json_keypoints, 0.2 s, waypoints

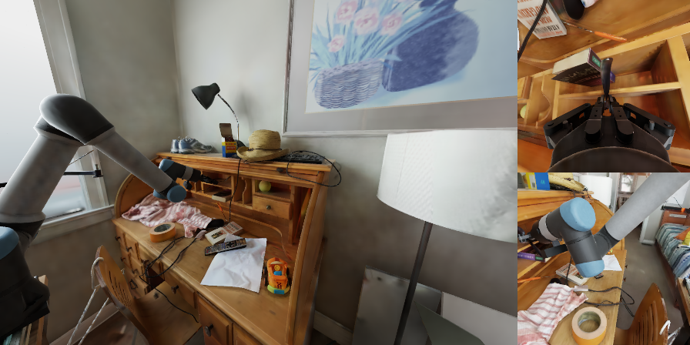R 712 -39 260, 83 -32 -45, 38 92 4, 9. Camera 93 -732 509, 84 50 -21, 51 -86 0
{"arm": {"points": [611.7, 0.2, 313.6, 706.3, -51.9, 259.4, 717.3, -25.2, 260.6]}}

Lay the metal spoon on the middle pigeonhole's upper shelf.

{"arm": {"points": [613.6, -0.1, 314.2, 710.0, -48.0, 260.3, 717.6, -29.4, 261.2]}}
